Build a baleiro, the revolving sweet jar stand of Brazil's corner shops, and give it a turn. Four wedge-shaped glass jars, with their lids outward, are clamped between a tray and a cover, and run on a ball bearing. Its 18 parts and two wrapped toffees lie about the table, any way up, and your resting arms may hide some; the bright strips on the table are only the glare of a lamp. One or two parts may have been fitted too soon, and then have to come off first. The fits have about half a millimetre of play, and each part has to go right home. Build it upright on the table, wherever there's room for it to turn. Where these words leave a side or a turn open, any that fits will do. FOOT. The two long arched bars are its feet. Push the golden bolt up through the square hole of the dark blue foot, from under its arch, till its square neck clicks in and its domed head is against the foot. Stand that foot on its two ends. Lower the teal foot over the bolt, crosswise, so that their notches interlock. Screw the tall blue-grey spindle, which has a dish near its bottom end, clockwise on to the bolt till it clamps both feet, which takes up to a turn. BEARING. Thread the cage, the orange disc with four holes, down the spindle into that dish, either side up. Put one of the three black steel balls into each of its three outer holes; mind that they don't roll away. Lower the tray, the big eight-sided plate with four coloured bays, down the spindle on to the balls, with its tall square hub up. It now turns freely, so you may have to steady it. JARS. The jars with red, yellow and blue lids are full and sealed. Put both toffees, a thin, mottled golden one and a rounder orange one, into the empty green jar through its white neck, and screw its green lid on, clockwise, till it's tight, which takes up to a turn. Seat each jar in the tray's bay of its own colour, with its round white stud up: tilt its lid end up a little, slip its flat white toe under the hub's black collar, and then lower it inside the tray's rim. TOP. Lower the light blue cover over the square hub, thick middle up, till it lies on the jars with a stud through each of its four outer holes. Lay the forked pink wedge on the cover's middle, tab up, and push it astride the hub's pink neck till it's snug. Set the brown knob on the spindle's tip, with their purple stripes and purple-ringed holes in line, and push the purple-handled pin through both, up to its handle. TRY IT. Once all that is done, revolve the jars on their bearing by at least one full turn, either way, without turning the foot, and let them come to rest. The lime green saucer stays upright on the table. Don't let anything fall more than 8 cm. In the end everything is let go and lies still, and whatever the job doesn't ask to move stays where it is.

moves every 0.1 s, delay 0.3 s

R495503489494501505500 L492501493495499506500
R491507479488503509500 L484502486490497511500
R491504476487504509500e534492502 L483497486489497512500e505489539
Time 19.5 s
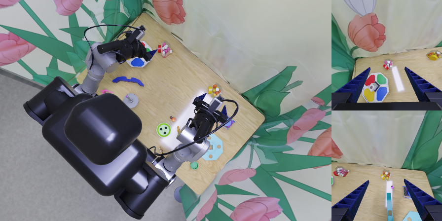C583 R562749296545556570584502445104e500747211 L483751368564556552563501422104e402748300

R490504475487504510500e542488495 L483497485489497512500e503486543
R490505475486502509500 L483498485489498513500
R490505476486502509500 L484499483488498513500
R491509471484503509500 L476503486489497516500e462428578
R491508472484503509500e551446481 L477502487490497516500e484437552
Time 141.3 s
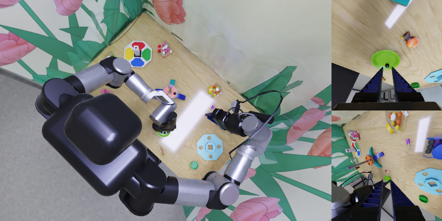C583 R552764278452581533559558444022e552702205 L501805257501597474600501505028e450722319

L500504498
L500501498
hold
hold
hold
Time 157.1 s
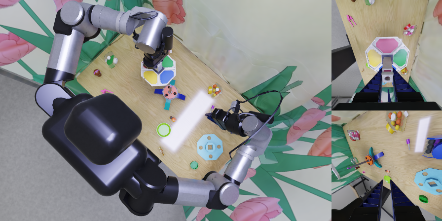C583 R552764278452581533559558444022e552702205 L497733328499600499562501578026e432670348

L518502479500490500490
L511501488500493500490
L508503492501495499490
L508505492501495499490e507495495
L508506491500496500490e507494494
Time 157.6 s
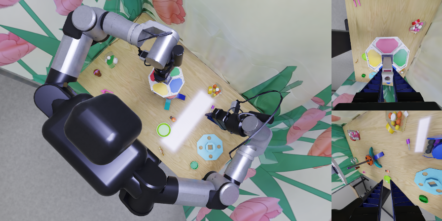C583 R552764278452581533559558444022e552702205 L503735319499600500548501588026e441668344

L506504493500497500490
L505503495500497500490
L504502496500497500490
L504502496
L505502497501498499490
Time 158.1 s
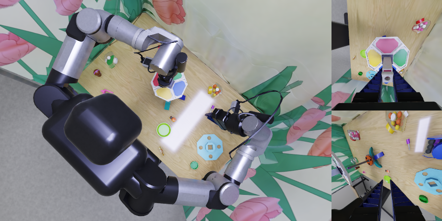C583 R552764278452581533559558444022e552702205 L506738315499600500543501590026e444668342

L505503496501497499490
L504502497
L502500499
L501498500
L501498501
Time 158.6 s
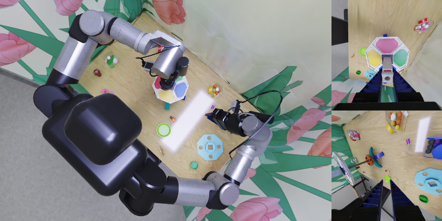C583 R552764278452581533559558444022e552702205 L508740313499600500539500592026e445668341

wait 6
L499504501
L498508502
L497508501499500501490
L498507500
L499507500
L499509499
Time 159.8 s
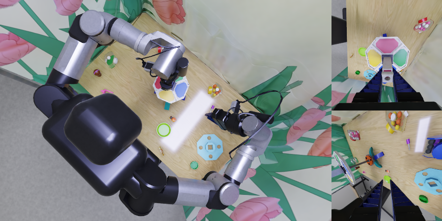C583 R552764278452581533559558444022e552702205 L508741314500600500539500592026e445669341

L499509499
L499507499
L499506500
L499507500
L498506500
